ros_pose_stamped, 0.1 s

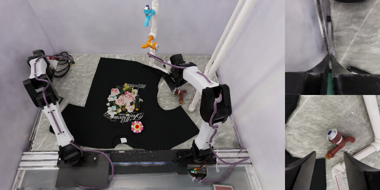R 393 -228 101, 39 2 -92, 48 -86 19, 56. L 451 566 37, 18 24 -95, -10 -96 -26, 5. Camera -190 9 945, 53 -4 -85, -2 -100 3
right_pose: {position: {x: 0.3929, y: -0.2285, z: 0.1008}, orientation: {x: 0.944, y: 0.263, z: 0.192, w: 0.045}}
right_gripper: {position: 0.0558}
left_pose: {position: {x: 0.4513, y: 0.5656, z: 0.0375}, orientation: {x: -0.986, y: 0.062, z: -0.083, w: 0.129}}
left_gripper: {position: 0.0053}

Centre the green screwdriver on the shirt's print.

right_pose: {position: {x: 0.3859, y: -0.2297, z: 0.0878}, orientation: {x: 0.942, y: 0.302, z: 0.141, w: 0.038}}
right_gripper: {position: 0.0566}
left_pose: {position: {x: 0.4525, y: 0.5707, z: 0.0837}, orientation: {x: -0.981, y: 0.061, z: -0.104, w: 0.154}}
left_gripper: {position: 0.0000}
